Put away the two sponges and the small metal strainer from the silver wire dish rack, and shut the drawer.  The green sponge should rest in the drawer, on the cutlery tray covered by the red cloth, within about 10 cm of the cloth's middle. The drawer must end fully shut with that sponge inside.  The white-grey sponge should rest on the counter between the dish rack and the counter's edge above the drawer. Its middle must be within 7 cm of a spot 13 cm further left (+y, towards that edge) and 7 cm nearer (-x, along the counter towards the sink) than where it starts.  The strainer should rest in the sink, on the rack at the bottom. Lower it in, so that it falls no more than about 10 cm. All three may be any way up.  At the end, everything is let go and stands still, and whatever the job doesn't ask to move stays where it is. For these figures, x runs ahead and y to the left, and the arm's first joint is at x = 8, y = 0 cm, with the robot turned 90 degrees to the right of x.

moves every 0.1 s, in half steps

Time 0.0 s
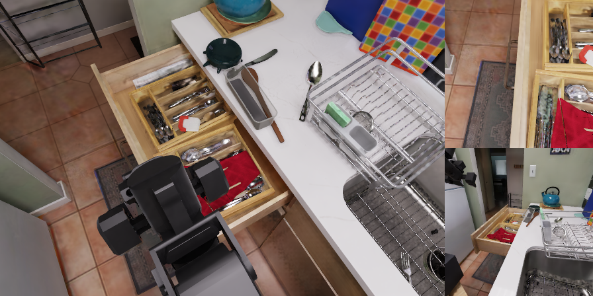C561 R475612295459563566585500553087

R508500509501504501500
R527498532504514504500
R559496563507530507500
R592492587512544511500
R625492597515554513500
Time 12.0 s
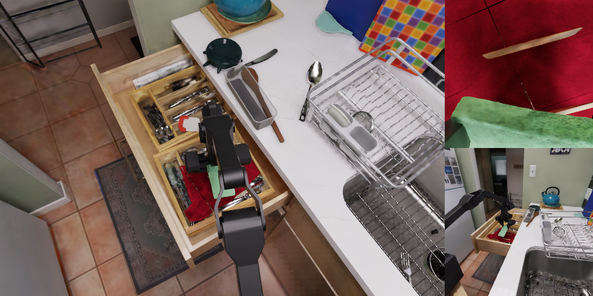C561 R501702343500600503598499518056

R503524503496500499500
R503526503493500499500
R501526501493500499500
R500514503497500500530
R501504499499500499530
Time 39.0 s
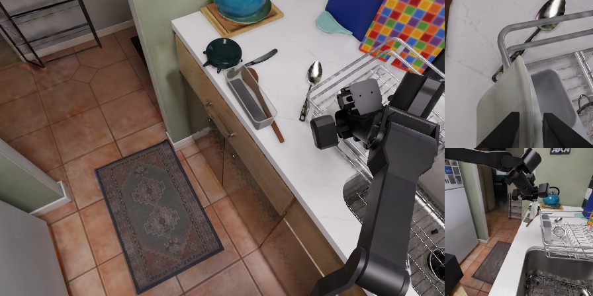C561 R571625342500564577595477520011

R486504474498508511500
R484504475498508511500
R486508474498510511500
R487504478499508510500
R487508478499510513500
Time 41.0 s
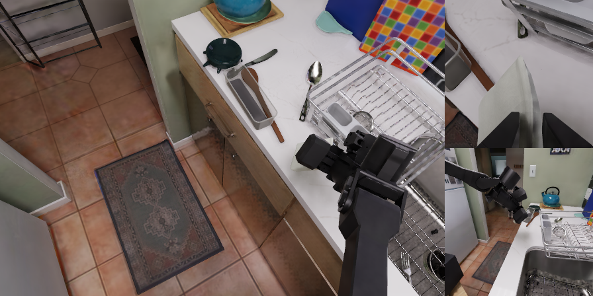C561 R565640325504562578587536467011

R505518497505516518500
R507520498507520522500
R507520498504518520500
R508518497505518521500
R510522498507520522500
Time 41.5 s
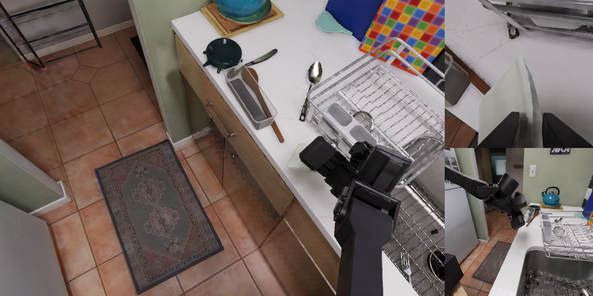C561 R566645324507559580574551456011

R507522498507516519500
R507520498505516518500
R508524497507518522500
R507520498505516521500
R507520498507516519500
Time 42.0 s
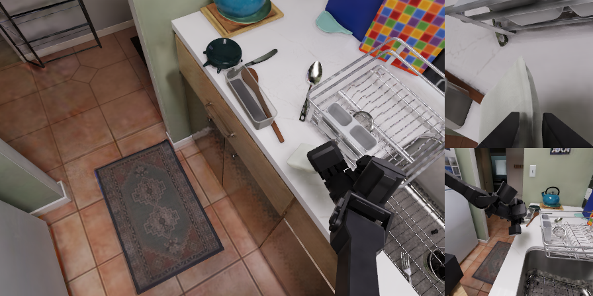C561 R568651324509556582557565449010

R510522498507518522500
R508522497505516521500
R508520500505514518500
R508524500508514518500
R508524500505514518500
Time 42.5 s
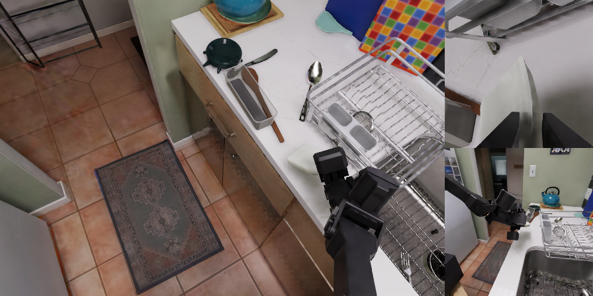C561 R570656323511553584537576447010

R506520500505512515500
R507520501505510512500
R507524501503508511500
R506524502502506510500
R506522502502506507500
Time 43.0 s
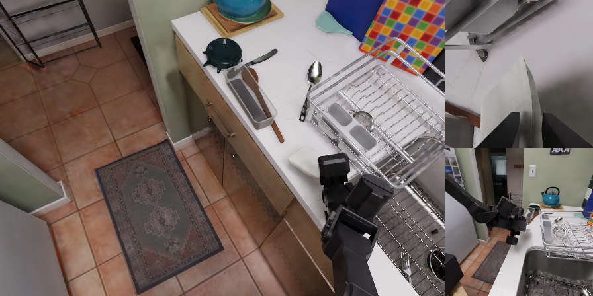C561 R571662323512553584526580446010

R506524502502506507500
R506524502500506508500
R506524502500504508500
R506524502502504507500
R506522502502506507500
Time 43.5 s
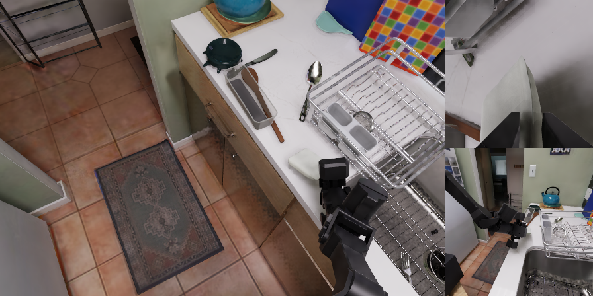C561 R572668324512552584518582446010

R503512503502504504528
R501504501500502500528
R503498500500500500517
hold
hold
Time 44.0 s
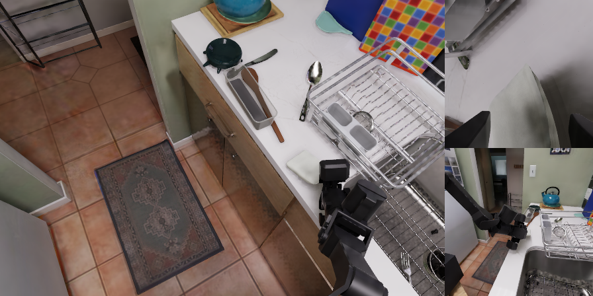C561 R572670324513553584516583446039

hold
hold
R498498490
R496496478500502500500
R495496469500504500500
R496496472
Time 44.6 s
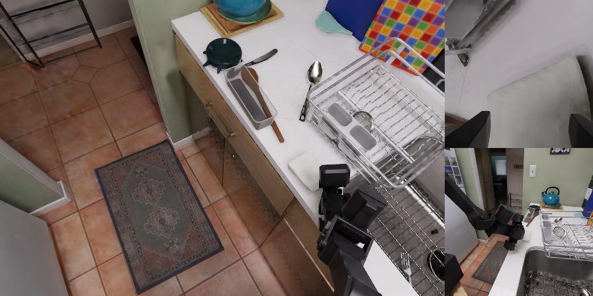C561 R572669320514552584515583446039

R497488479
R498478485497502500500
R499474486
R499474486
R498474487
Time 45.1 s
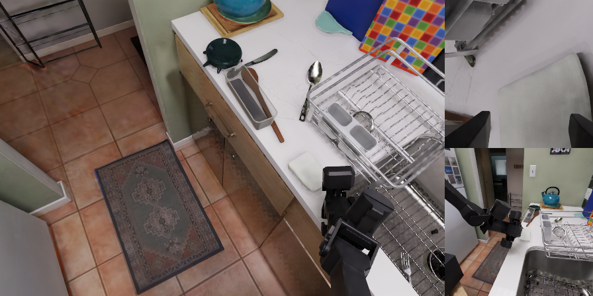C561 R571663316515553583514582445039

R498470493499502501500
R500470497
R500470500
R499472499499500501500
R500470500
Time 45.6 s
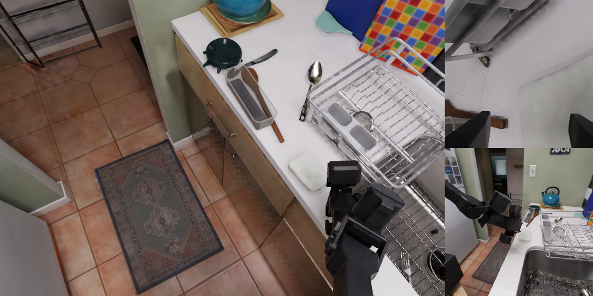C561 R571656316515554583514582444039

R500472500499500501500
R500484500
R499496499
hold
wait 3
R503498503
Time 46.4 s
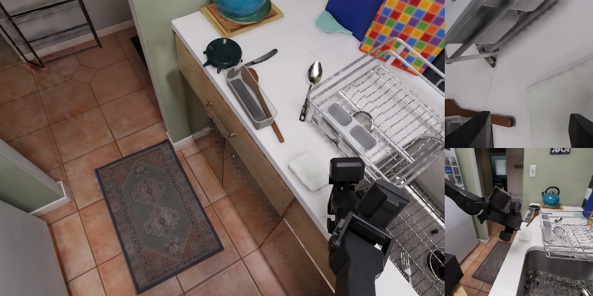C561 R571653316515555582513581443039

R509494508
R519486517497502500500
R527480527
R537474533496504502500
R543472539
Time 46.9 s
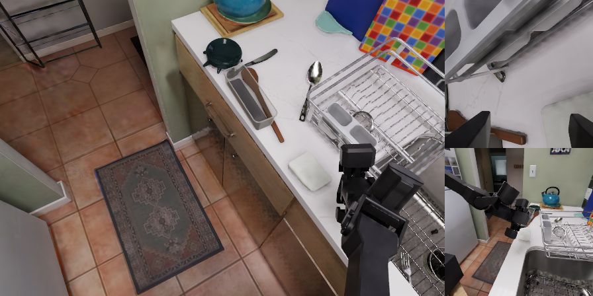C561 R577649322516557581511580441039

R551470542496504502500
R555468544496506502500
R555466546496506502500
R556468545495504503500
R559468542495504503500
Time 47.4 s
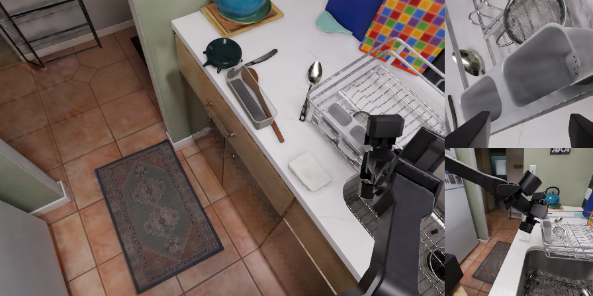C561 R591642333518561578507578438039

R559470539493506502500
R553474537496506502500
R550478531496506502500
R547484526495506503500
R544486520495504503500
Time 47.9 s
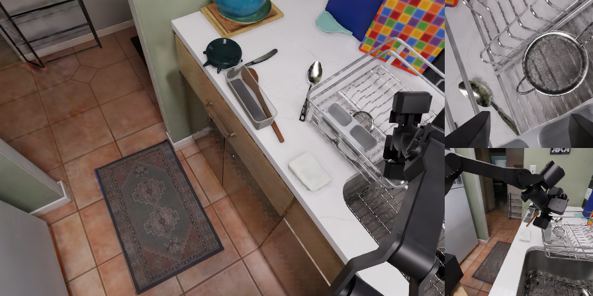C561 R603637342520565574503575434039

R538488518496504502500
R532492512497504500500
R525494508496504502500
R522496506
R516500503
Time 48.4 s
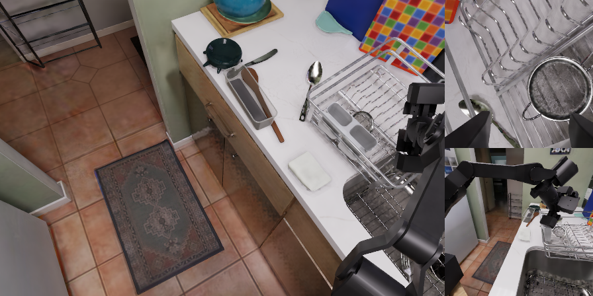C561 R610635344521567571500573431039

R510500501
R504500501
hold
hold
hold
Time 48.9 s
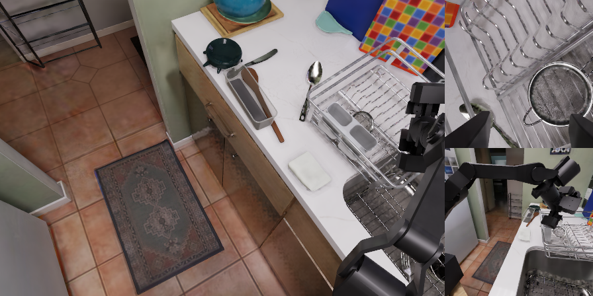C561 R611635344521567571500573431039

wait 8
R507528522503498503500
R521590564510492506500
R527642591518486510500
R517630574515486508500
R508564534507492504500
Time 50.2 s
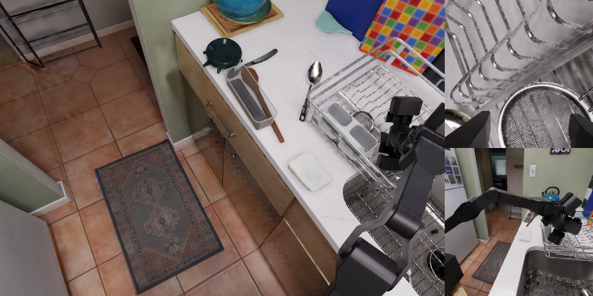C561 R615659357512562578500578438039

R502508507
R499490501
R500498500
hold
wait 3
R500512500499498499500
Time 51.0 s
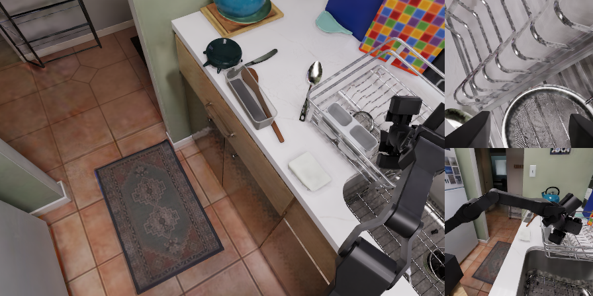C561 R615659359511561579501579439039

R499524499497496497500
R499524499
R499524499494498500500
R499524499494500500500
R499522499496500502500
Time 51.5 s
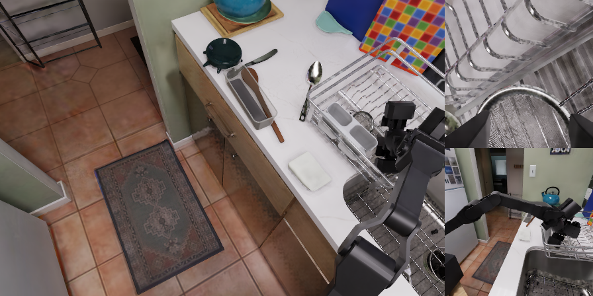C561 R614665358510563577502577436039

R499522499496500504500
R500518497498502506500
R497518497498502506500
R497518497498504509500
R499514499498506509500
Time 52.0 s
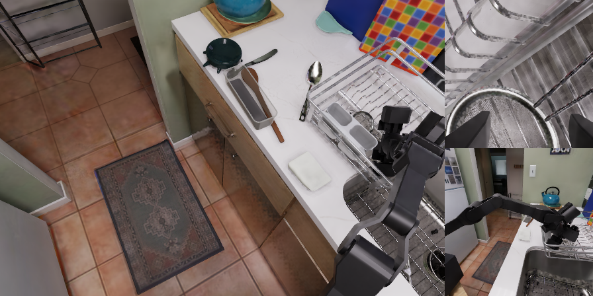C561 R614670357508566575497575434039

R499516499498506509500
R497514500499504507500
R500514500498506509495
R501514501498510509495
R501510501500510508500
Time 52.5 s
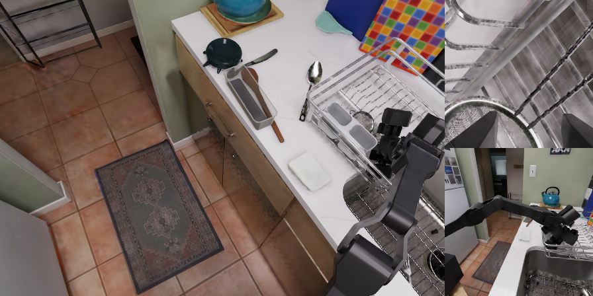C561 R614673357509568573488574434032

R503510500499510507500
R503508500499508504500
R504506501499508504495
R506506502500510506495
R504508504500512506500
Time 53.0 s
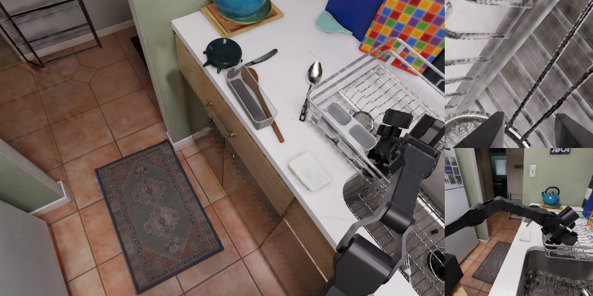C561 R615675357511568572479573435026

R506508502499514504500
R506504500499510501500
R504506501500508503500
R504508504500508503500
R507504504500510503500
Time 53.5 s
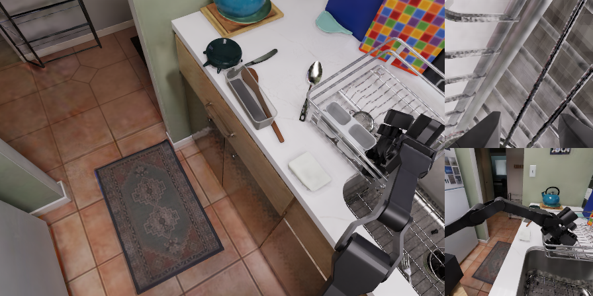C561 R616676358516569571472572436028

R506504502499510501500
R501504501
hold
hold
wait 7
R500500500500500500495
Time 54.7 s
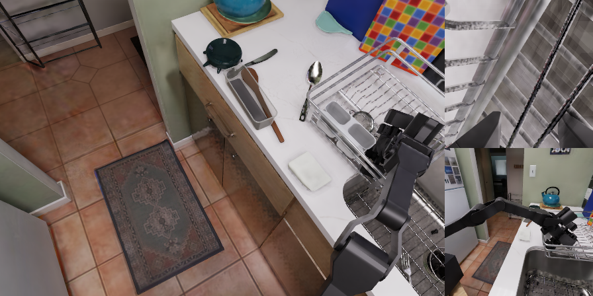C561 R617676358518569570469571437027

R499500501500500500495
hold
hold
hold
hold
R497500497499502504500
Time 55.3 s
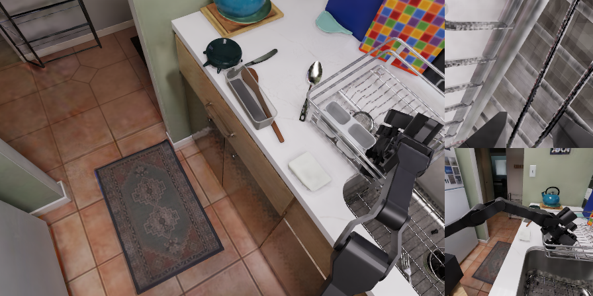C561 R617677358518570569469571437022

R493498493499502507500
R492500491498502509500
R492502491496502507500
R494500492498502506500
R495500493498502506500
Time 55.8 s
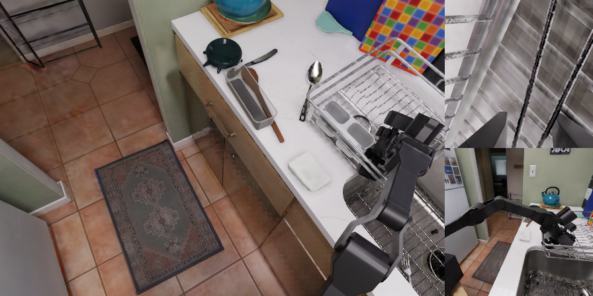C561 R615677356516572568464568436022

R498502496497500503495
R501500499500500500495
R500500500500500500492
R499502499500500500492
R500502500500500500495
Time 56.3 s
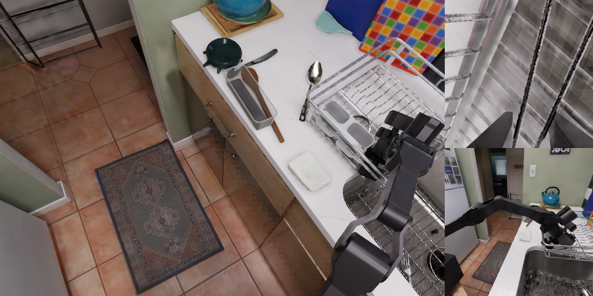C561 R615676356515572567463567436016

R501502499500500500493
R500500500500500500495
R499500499500500500495
R500494500504500498506
R500492500508498497500
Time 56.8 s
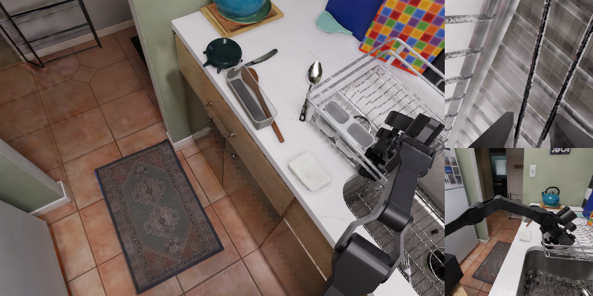C561 R615676356516572568463568437016

R500486503512496495500
R502484507512496495500
R502482510512496495500
R501478511514494494500
R503474511512494489500
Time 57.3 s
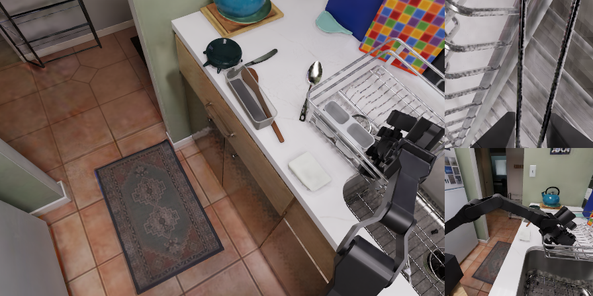C561 R615673357516563576469576443014

R504470514510496485500
R505478510506498490500
R506476505504498490500
R507472504501496487500
R507468504500496484500
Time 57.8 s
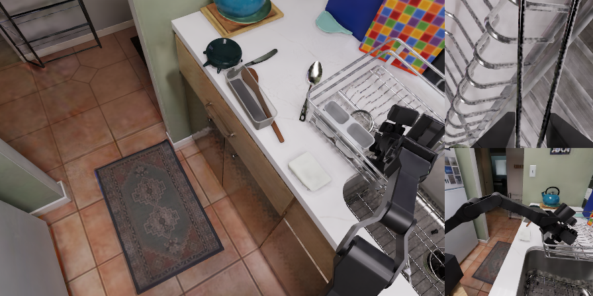C561 R616668359519559578478580445014

R507464504502496489500
R507466501504494493500
R508462500505494494500
R507464501504494496500
R507474501
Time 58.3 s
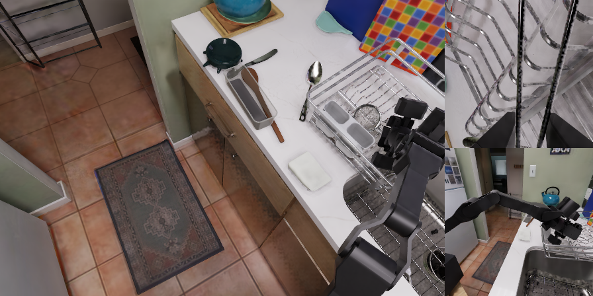C561 R618660360518556581485583446014

R501474501
R501474499504500498500
R501466496
R500464497
R501462499
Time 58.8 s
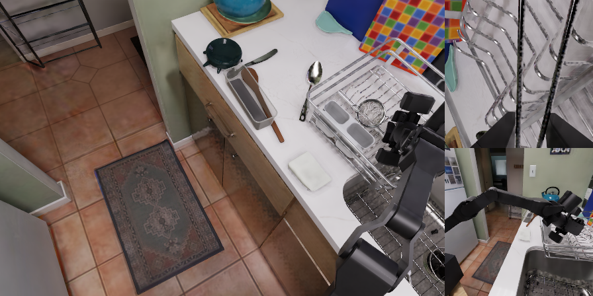C561 R618655359518555581486583446014

R501466499504500498500
R501466496
R500466494504502498500
R500464494
R500464494504504498500
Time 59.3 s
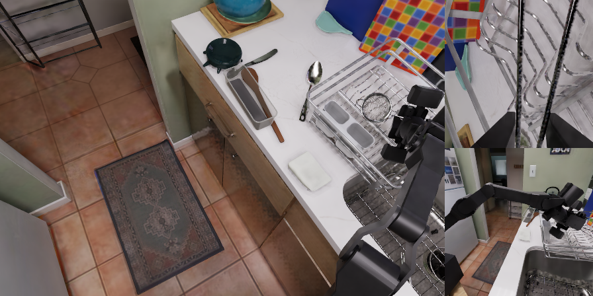C561 R618647359519554582487584448014

R501466493
R501466493
R500464494504502498500
R501470496
R501486499
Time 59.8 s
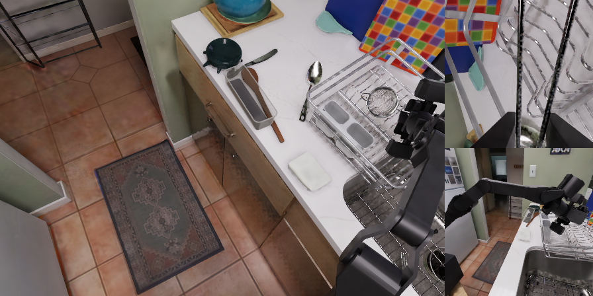C561 R618641357521552583486586450014

R500490500
R500496500
R503494500
R501494501
R500494500
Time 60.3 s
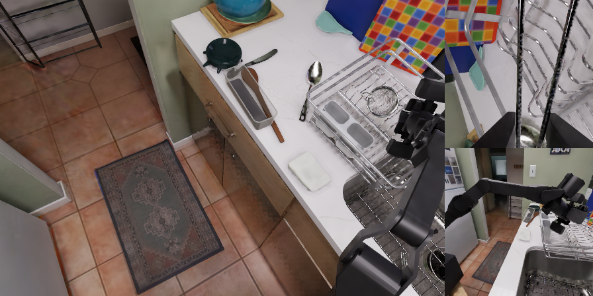C561 R618641357521552583486586450014

hold
hold
hold
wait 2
R513500485497506500500
R546506442489520506500
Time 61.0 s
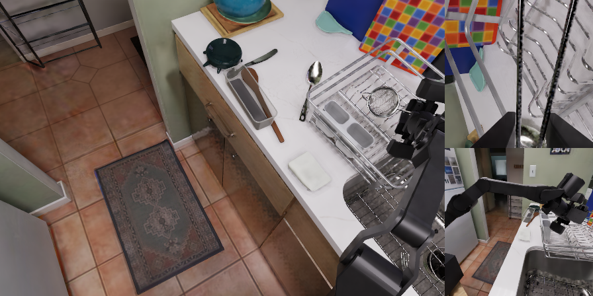C561 R619640355523553582485585449014

R587510382480538514500
R607514328471552520500
R603514294467558522500
R583512280466558523500
R556508290469554523500
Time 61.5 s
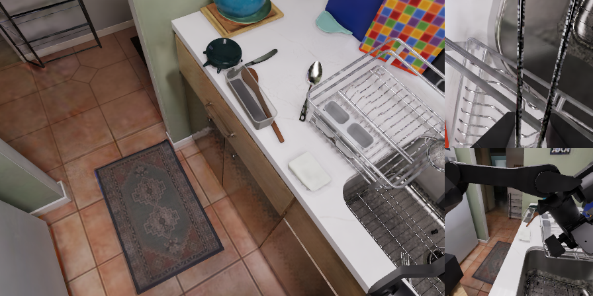C561 R643642309543576550448565445014

R531506327476544518500
R513504392487528512500
R503500457495510506500
R498500493
R499500501
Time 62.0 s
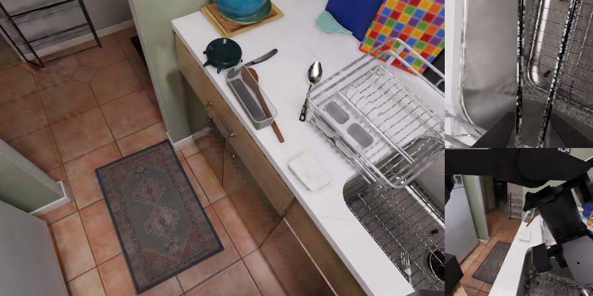C561 R645642290544583535435556449014

hold
hold
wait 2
R506510505
R519542514503498500500
R537586528506496502500
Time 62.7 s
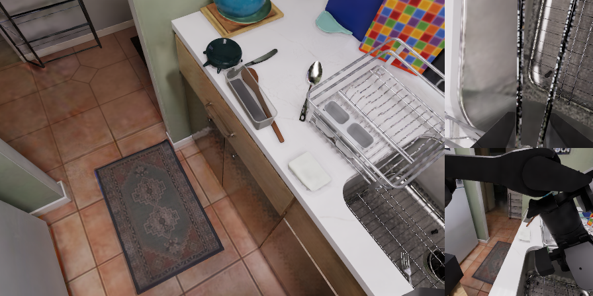C561 R648647293544582537435557450014

R548628537507496504500
R549660538509496505500
R540682536509494505500
R529694531509492505500
R513692522509492505500
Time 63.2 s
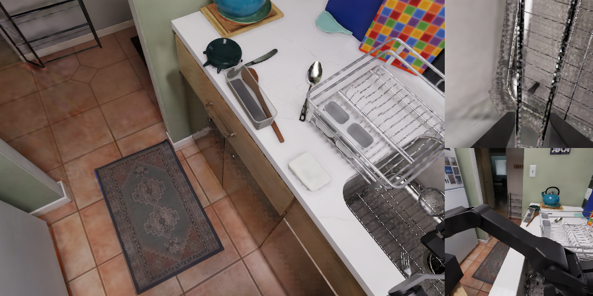C561 R656685300539581544435558451014

R501678514509494505500
R491652508509496505500
R486614504507496504500
R490568499
R497524500
